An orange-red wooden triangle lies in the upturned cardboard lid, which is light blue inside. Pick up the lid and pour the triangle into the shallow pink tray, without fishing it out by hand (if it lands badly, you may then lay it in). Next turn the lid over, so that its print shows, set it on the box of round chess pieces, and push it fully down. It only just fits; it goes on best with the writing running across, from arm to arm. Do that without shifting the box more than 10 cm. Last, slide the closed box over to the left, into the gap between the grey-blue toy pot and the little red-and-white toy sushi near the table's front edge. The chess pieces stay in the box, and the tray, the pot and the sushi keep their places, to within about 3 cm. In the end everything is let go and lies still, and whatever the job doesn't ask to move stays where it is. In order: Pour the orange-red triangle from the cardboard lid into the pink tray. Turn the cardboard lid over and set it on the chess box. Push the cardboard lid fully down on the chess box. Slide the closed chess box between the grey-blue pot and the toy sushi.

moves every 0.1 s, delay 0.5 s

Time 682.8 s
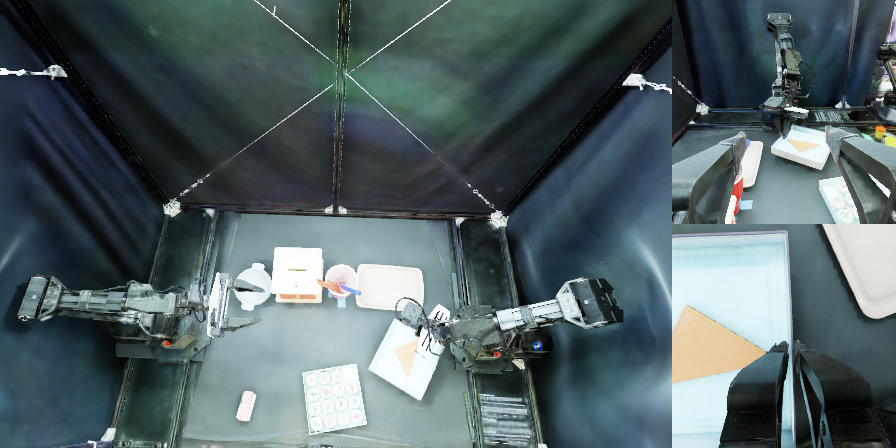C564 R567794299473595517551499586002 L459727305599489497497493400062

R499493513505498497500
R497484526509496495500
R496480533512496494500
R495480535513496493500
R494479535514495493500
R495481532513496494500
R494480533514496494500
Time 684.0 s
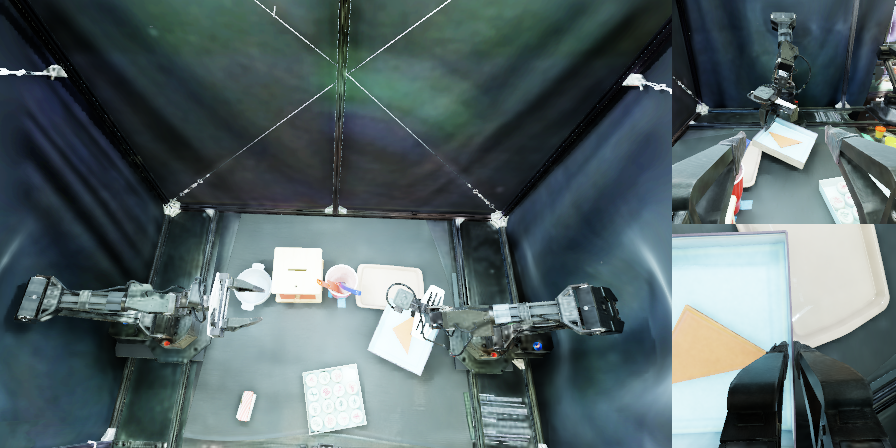C564 R564784315480592534543477588002 L459727305599489497497493400062

R492482524515496495500
R491479526518495494500
R489476528521494494500
R488476525521493494500
R489478521522493495500
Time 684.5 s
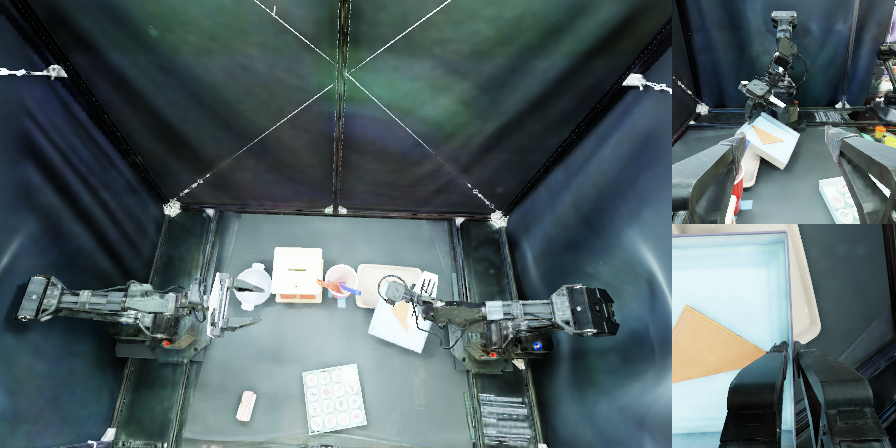C564 R561776327486584552532455583002 L459727305599489497497493400062

R489479518522493495500
R489481514523493495500
R491483511523493495500
R493487507523494495500
R495488505523494496500
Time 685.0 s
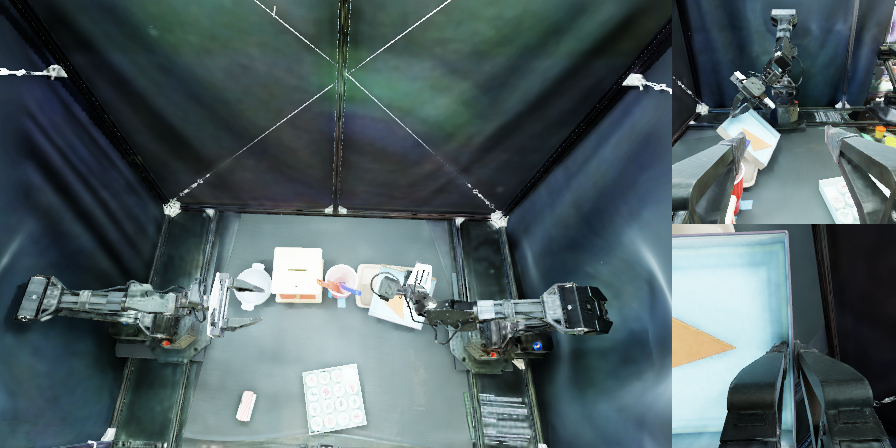C564 R557767339488568572519430569002 L459727305599489497497493400062

R496491501524494496500
R497492499524494496500
R497495494524495496500
R498496492525495497500
R499497488525495497500 L512502494499501500500
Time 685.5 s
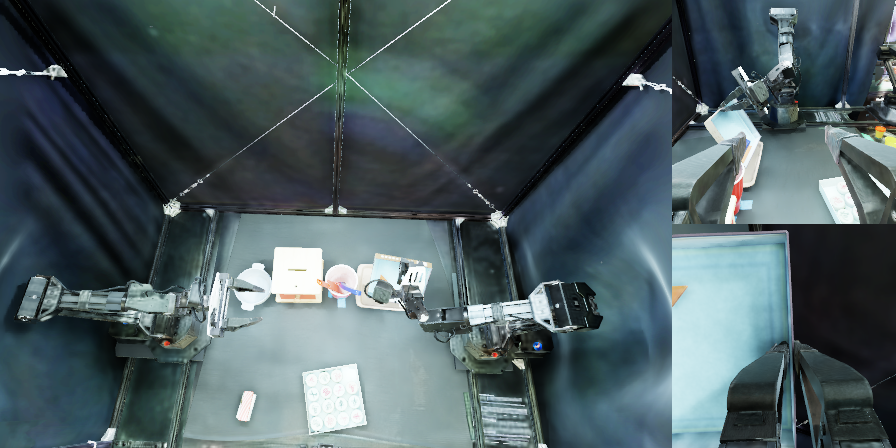C564 R553761344485545588509412547002 L459727305599489497497493400062

R499497486525495497500 L524504487498503500500
R500499481525496497500 L532507481497504500500
R500499476525496498500 L532507481498503500500
R500501473525497498500 L532510482
R501503472524498498500 L531512483499500501500
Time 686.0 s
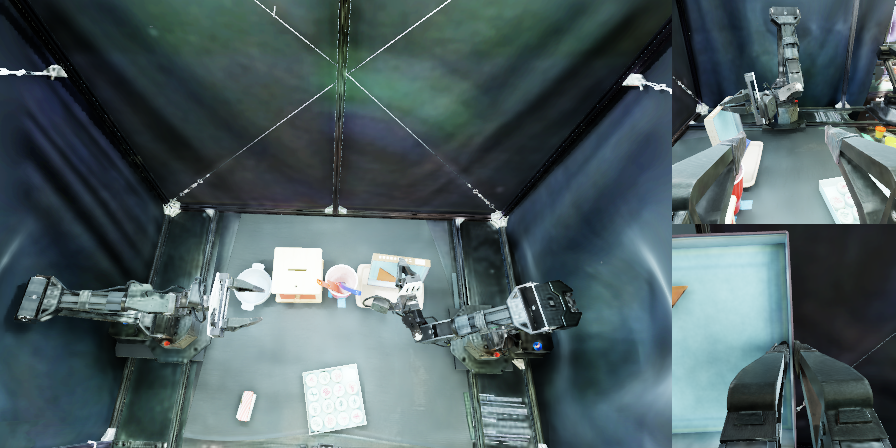C564 R551759343480511597501401511002 L459727305599489498497494400062

R501505478523498498500 L530514483
R501505483522499499500 L528515483501499500500
R501500493515499500500 L527517484503498500500
R502494501510499500500 L525518484503497501500
R503485500504499501500 L524520484504497501500
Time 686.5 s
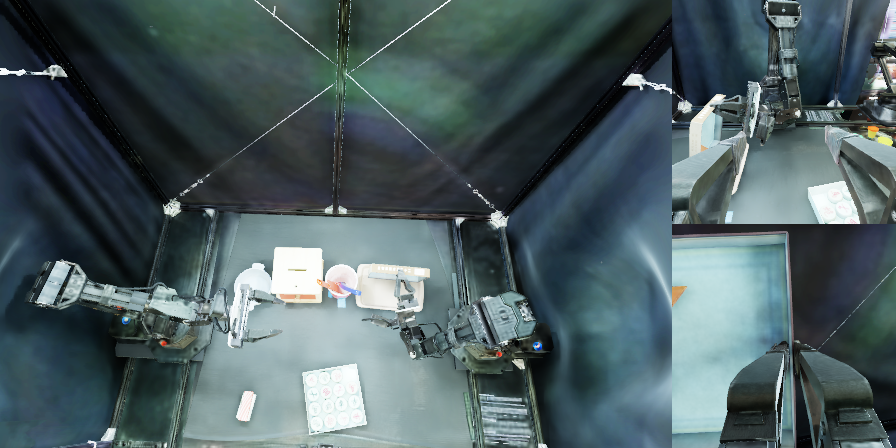C564 R550761334476478595496403476002 L472732298599491494494491401062

R504478495501499502500 L522521484504497500500
R504477480499498501500 L519519486505497500500
R503481467498497501500 L516517487505497500500
R502484462498496501500 L513514489504498500500
R502487461497496502500 L512513490504498500500
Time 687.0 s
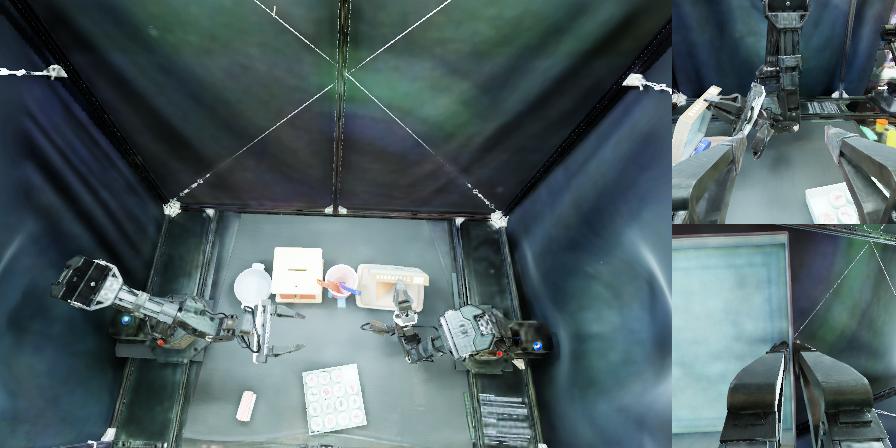C564 R549763330475458587494411455002 L485742290600495497497494400062

R502489460496496502500 L512514491505497499500
R502490460495496502500 L511514490505497499500
R502492460495495502500 L511514490505498499500
R502493460494495502500 L511514490505498500500
R502495461494495502500 L511513492505498500500
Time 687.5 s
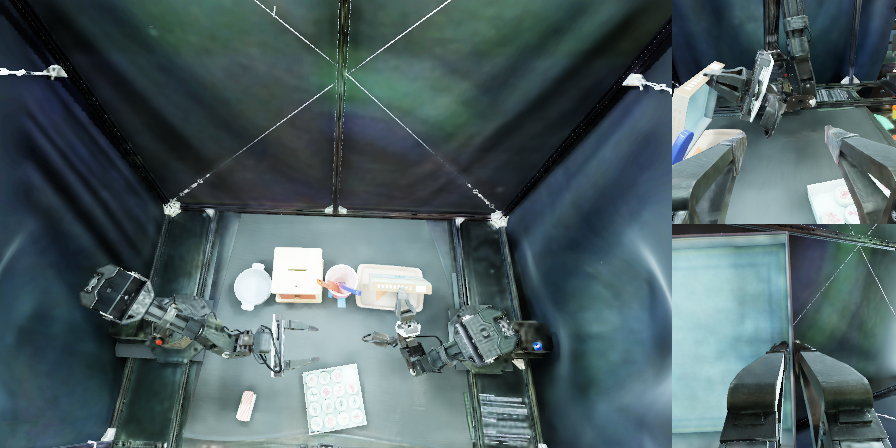C564 R549757320473460588494410457002 L493752285600498502502501400062

R502495461494495502500 L512513492505498499500
R502495460494495502500 L513514493505498499500
R501496461494495502500 L513512495505498499500
R501498460494494502500 L516510497504499499500
R500499459494494501500 L519506499503499499500
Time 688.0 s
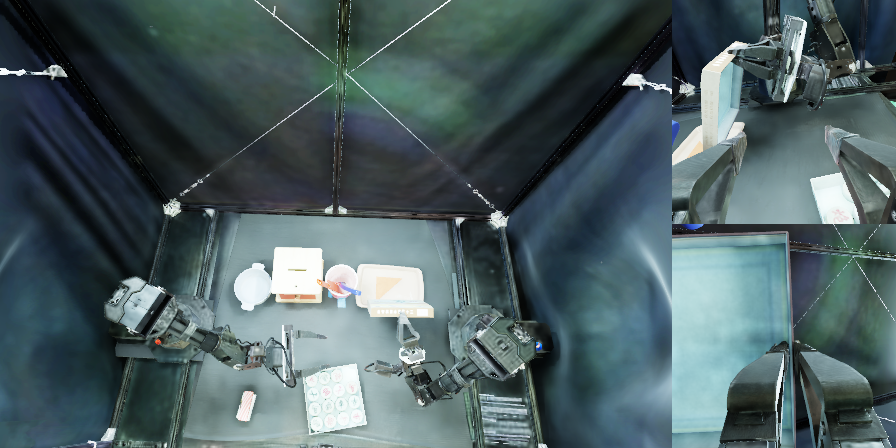C564 R548755304468467589496407464002 L498761282600499506506508401062

R500500460494494501500 L520504501
R501498475497496501500 L528499505
R502497490 L533495507
R502497498 L531492507
R502497500 L526491505
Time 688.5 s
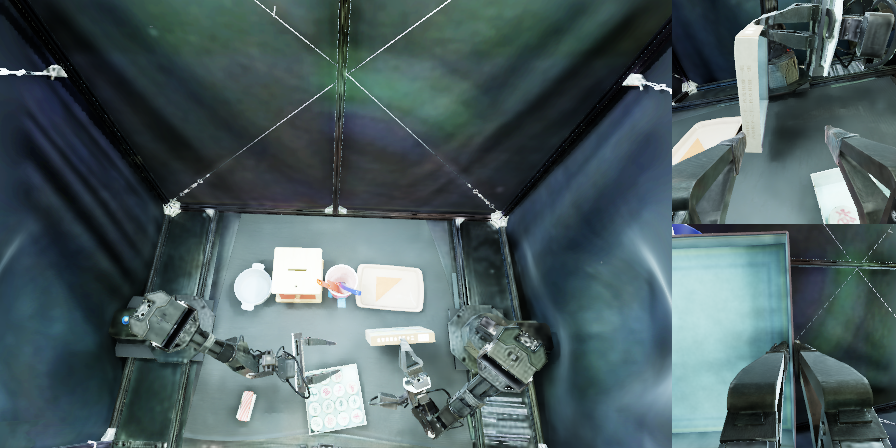C564 R547755285461477589499403475002 L505771279600500509509517402062

R503496500 L522491504
R502496500 L518490503
R502497500 L515490504
R501498499 L512489503
R501498499 L510489503
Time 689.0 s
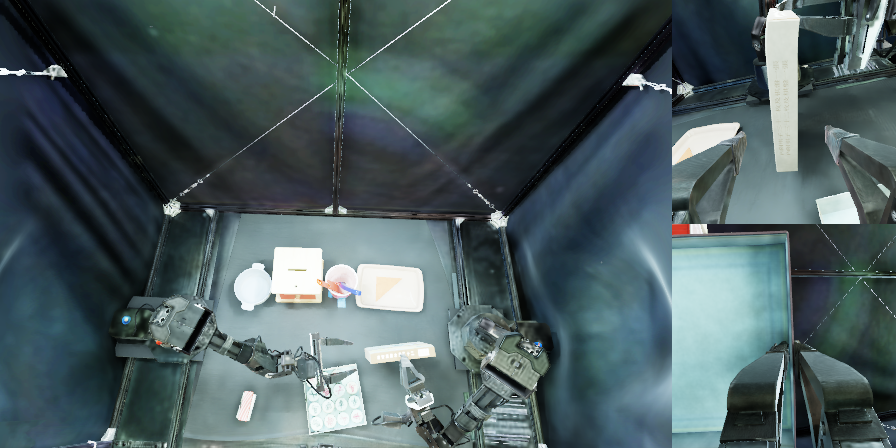C564 R546755277458482589499402479002 L517774280600500510509518402062

L509489503
L509489503
L509488503
L508488503
L504488503
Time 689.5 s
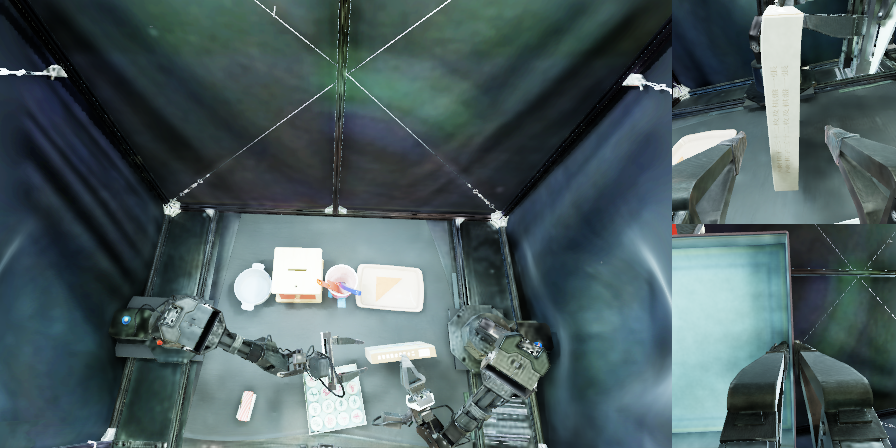C564 R547755277458481589500402479002 L524774280600500509509518402062

L502487502
L501487503
L501487502
L501488502
L501488502
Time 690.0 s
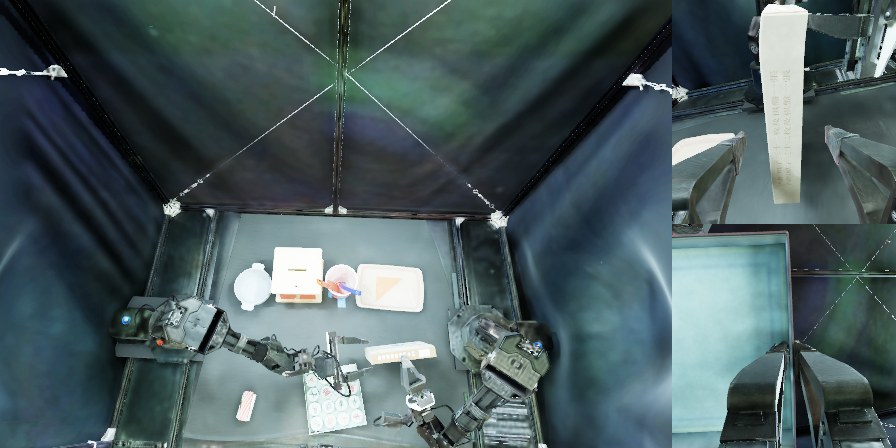C564 R547754277457480588500402478002 L527774281600501509509518402062

L501488502
L500490501
L500493500
L500496499
hold
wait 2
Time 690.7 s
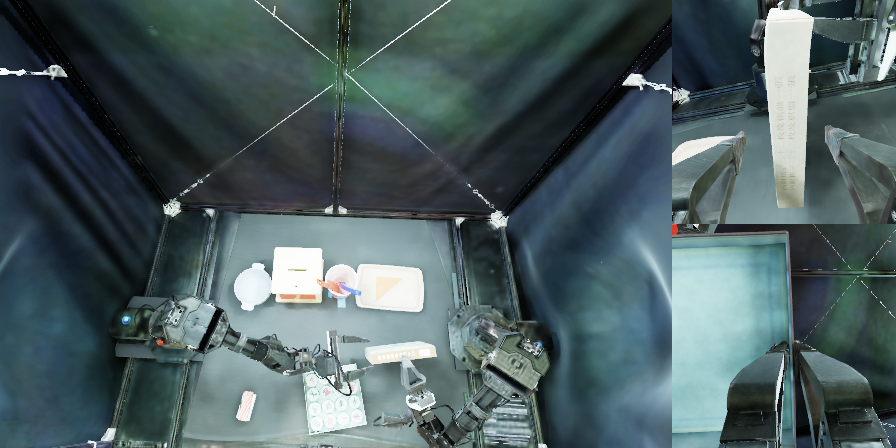C564 R547754277457480588501402479002 L528773281600500510510518402062

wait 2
L501501500500500500492
L501503499500500500492
L501503500500500500484
L501504499501500500484
L500504499500500500484
L500505500500500500484
L500506499500500501484
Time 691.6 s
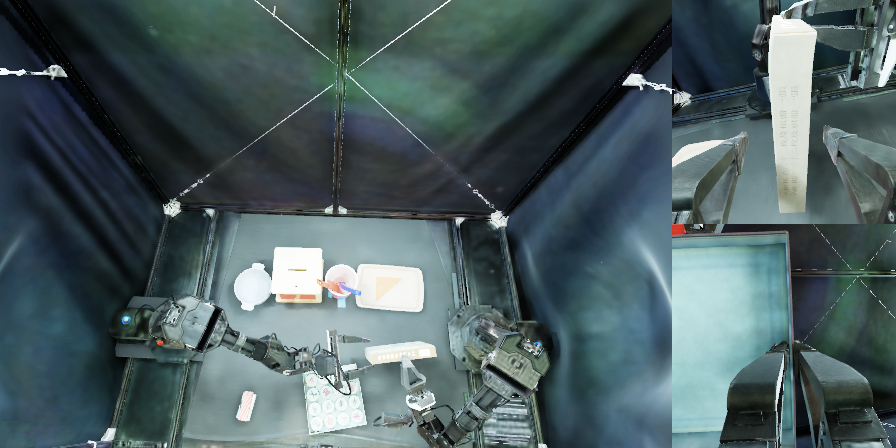C564 R547754277457480588501402479002 L528771281600499510510518402057

L500506499500501501484
L500507501500500501484
L500506501500500501485
L500505501500500501492
L500504502500500501492
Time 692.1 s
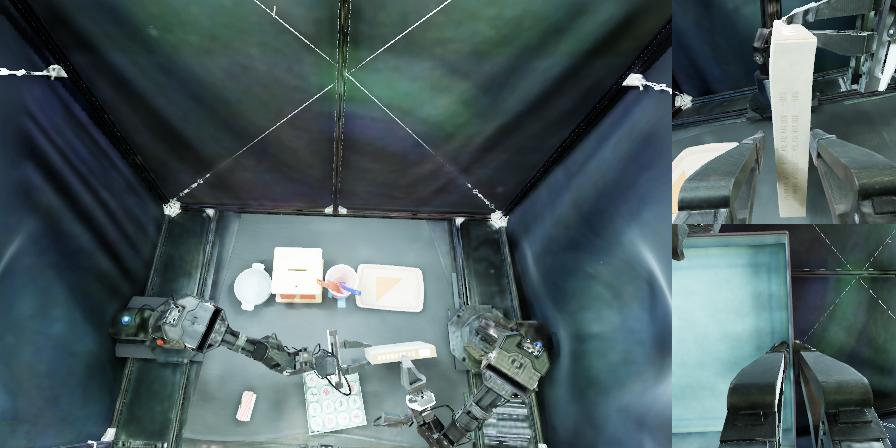C564 R547754277458480588501402478002 L528770281600498510510518402029

L500504501500500501492
L499504501
L499504500
L499503501
L499504501
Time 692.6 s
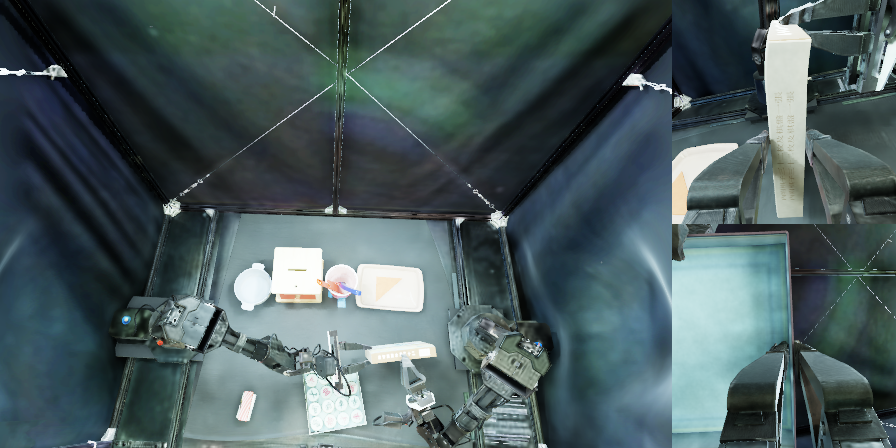C564 R547754277458480588500402479002 L528771281600497509510518402025

L499502501
L499503501
L499502501
L499502500
hold
L500502501
L500502501
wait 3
R501500500500501500540
R501500499500500500540
R506503485492499500540
R509507473484498500530 L500493498
R508507474485498500517 L501490499
R507508479483498500507 L501491498
R506509481480497499500 L501492498
R504509483479497500500 L486492495504501500490
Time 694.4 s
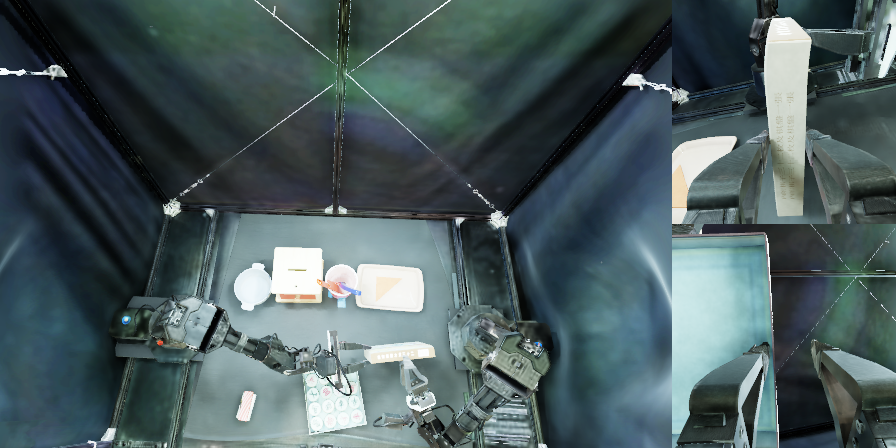C564 R547754276457480588501402479037 L528774282600500509509519402025

R502509486481497500500 L471493492509501501490
R500508491482498500500 L461492488512502502490
R500506494487499499500 L471494487508503502490
R499507495486499499500 L471495487510503503490
R499509495483498499500 L466496488514502504490
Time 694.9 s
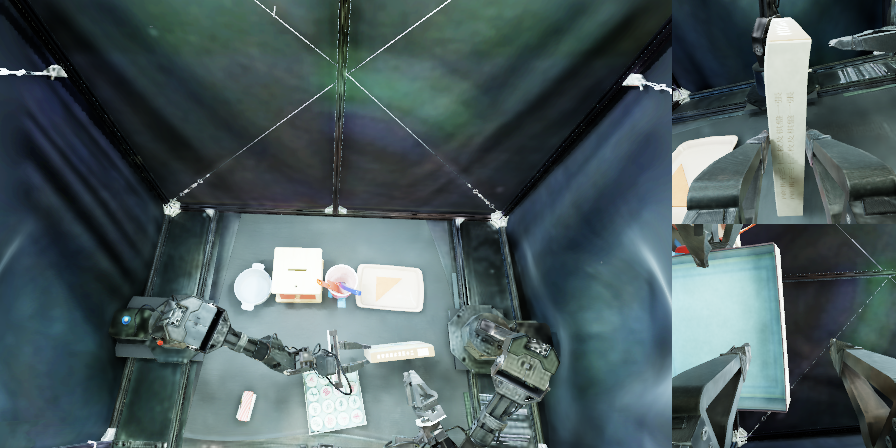C564 R550756265452499588502400501061 L527774282600500510510519402025

R498508495483498500500 L467496488513502503490
R498509496481497500500 L466498483515504504490
R497511497478496499500 L465498484518504505490
R496514498476496499500 L467498482520503507490
R495516500476496499500 L470499481520503507490
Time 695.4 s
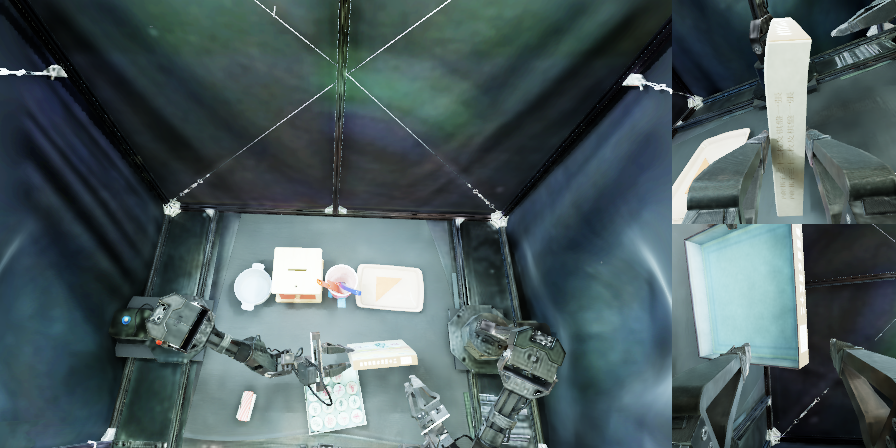C564 R551758262449517584502402521061 L514772279600502508507535407025

R494518501476496499500 L475500480520504507490
R493519502477496499500 L478502481520504507490
R493520502477496499500 L481502481520504507490
R493521502477497498500 L483503481520503508490
R493522501476496498500 L483506481520503508490
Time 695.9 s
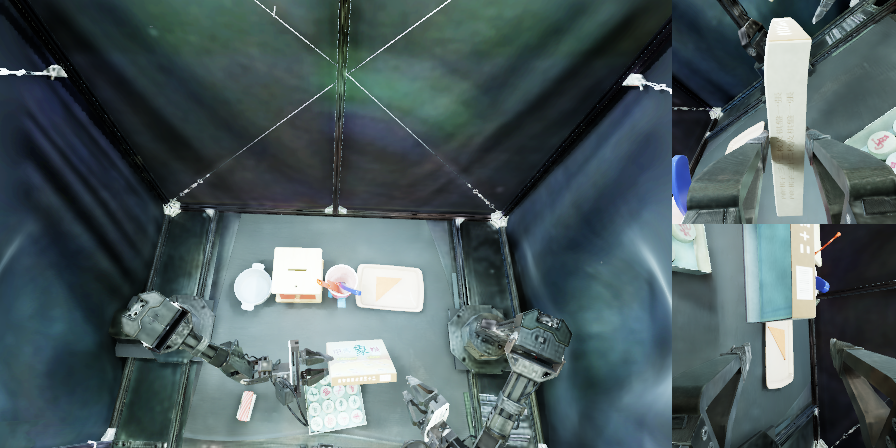C564 R550761260444537574501411546061 L502771274600507506501558419025

R492523501476496499500 L484507480520504508490
R492524501476496499500 L485508478520504507490
R492524501477497499500 L486509478519503507490
R492525500477496498500 L487515477519503506490
R492523500478496498500 L488520478518503506490
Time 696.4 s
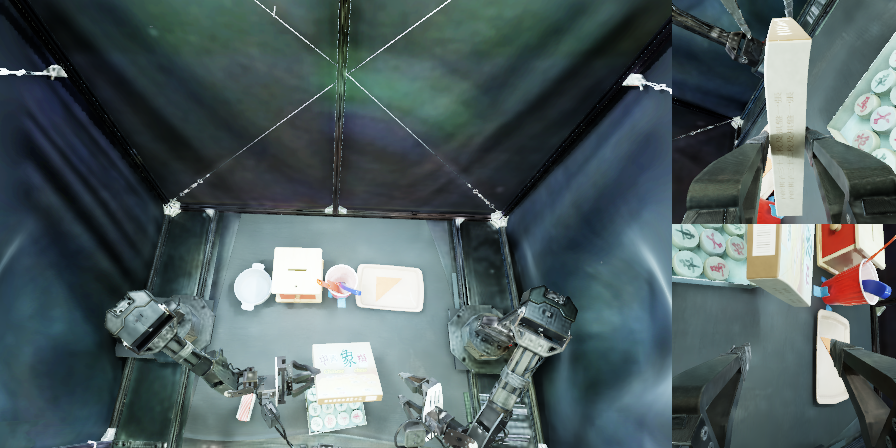C564 R547767260438560550497434575061 L492771266599515506490584446025

R495517500484498499500 L492517484513503505490
R495516500485498499500 L496510490506502503490
R495517499485497499500 L499505495
R494517500485498499500 L500504495
R496511500490499499500 L500504496
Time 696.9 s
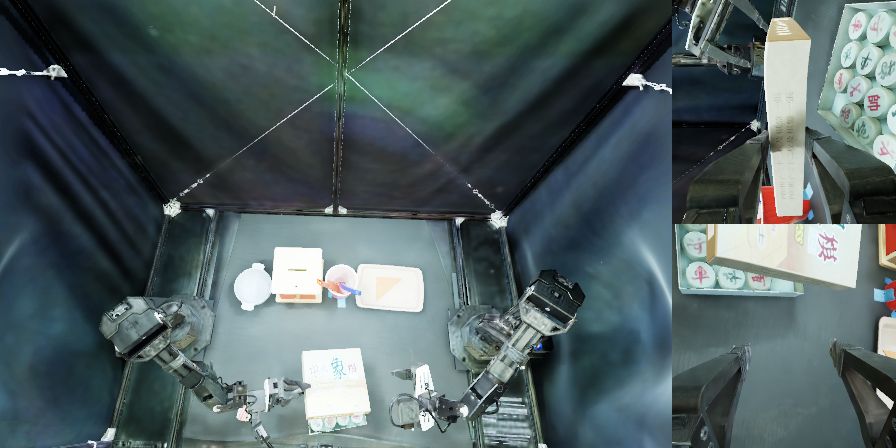C564 R543776261435572523491463592061 L485775258597523508480595477025

R497510500491499499500 L501503495
R497510499491499499500 L500503496
R496511501491500499500 L500503497
R497511501491499498500 L499502498
R497511500491499498500
